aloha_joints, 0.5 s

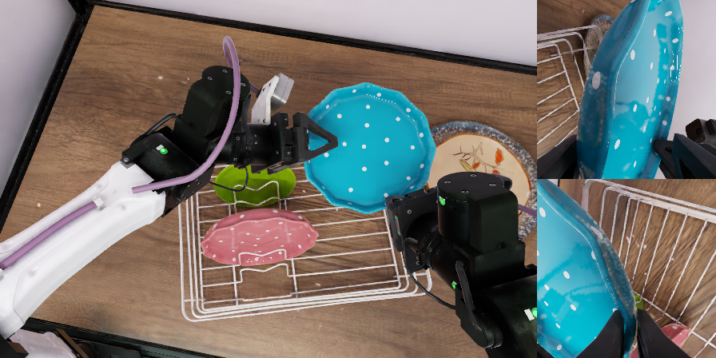R joints 25 75 66 -43 -1 85, 320 -154 213, 56 27 -78, -67 -40 -62, 8. L joints -29 102 77 -5 38 -60, 385 -31 228, 30 -86 -41, -6 -45 89, 58. Camera 151 1 758, 31 6 -95, 18 -98 0
[-0.514, 1.780, 1.342, -0.092, 0.662, -1.041, 0.66, 0.436, 1.309, 1.160, -0.746, -0.014, 1.491, 0.09]

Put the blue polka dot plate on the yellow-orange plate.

[-0.417, 1.577, 1.435, -0.630, 0.670, -0.550, 0.59, 0.109, 1.312, 1.182, -0.811, -0.204, 1.286, 0.00]
